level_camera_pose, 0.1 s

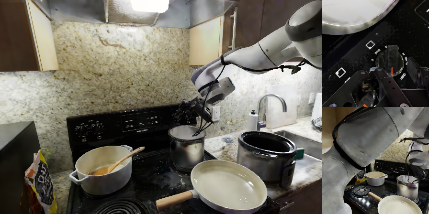R 114 294 938, -65 59 48, -71 -69 -12, 40. Camera 584, -1 25 97, 100 3 0
R528573484435559548429431488040

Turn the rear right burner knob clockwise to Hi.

R530570479435560547428431489040
